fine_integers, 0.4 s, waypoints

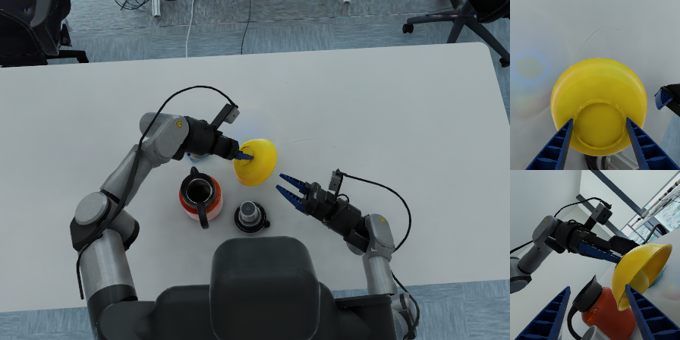R 378 -105 173, 51 83 22, 67 -22 -71, 64. L 471 -1 154, 3 -66 -75, -51 -66 56, 59. Camera 36 -15 1363, 31 -1 -95, -4 -100 0
37764,-10528,17338,-14248,-1523,-10899,6362,47114,-57,15407,23552,-6337,2790,5870

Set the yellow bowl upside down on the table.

35315,-8802,15117,-15086,-6554,-11098,7978,47220,453,11971,27510,-8967,2856,3976
